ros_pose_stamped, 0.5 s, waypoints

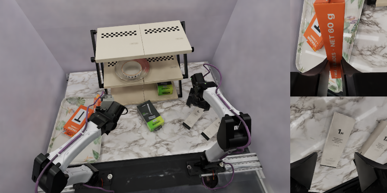R 311 -322 114, 27 -27 -92, -49 -86 12, 73. L 269 245 173, 68 44 -59, 17 -87 -45, 18. Camera -140 20 962, 55 -4 -83, -10 -99 -2
right_pose: {position: {x: 0.3114, y: -0.3222, z: 0.1135}, orientation: {x: 0.951, y: -0.239, z: 0.165, w: 0.102}}
right_gripper: {position: 0.0730}
left_pose: {position: {x: 0.2686, y: 0.2445, z: 0.1728}, orientation: {x: -0.892, y: 0.009, z: -0.377, w: 0.250}}
left_gripper: {position: 0.0183}

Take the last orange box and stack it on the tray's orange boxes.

right_pose: {position: {x: 0.3175, y: -0.3495, z: 0.0936}, orientation: {x: 0.918, y: -0.396, z: 0.008, w: 0.009}}
right_gripper: {position: 0.0740}
left_pose: {position: {x: 0.2861, y: 0.2993, z: 0.1722}, orientation: {x: -0.835, y: 0.112, z: -0.275, w: 0.463}}
left_gripper: {position: 0.0000}
